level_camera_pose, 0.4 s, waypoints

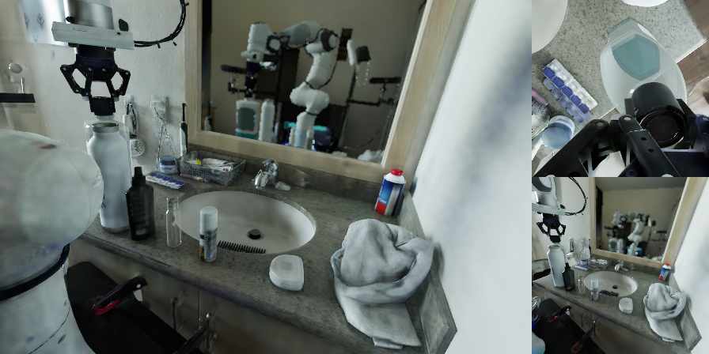R -393 119 656, -5 100 9, -88 0 -48, 41. Camera 389, 4 38 93, 100 -10 0
R402530414495600509412500452041

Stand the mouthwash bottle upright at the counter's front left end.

R390529402494599509418500443001
